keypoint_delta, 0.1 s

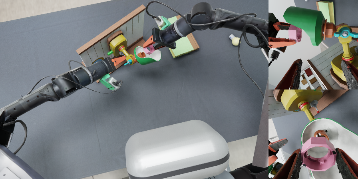R 63 748 371, -63 78 -7, 78 63 3, 42. L -57 751 325, 70 43 57, -55 83 5, 51. Camera 1029, 0 96 27, 100 0 0

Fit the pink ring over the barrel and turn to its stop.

R487513496517513498487489496 L500500500503496500498503500
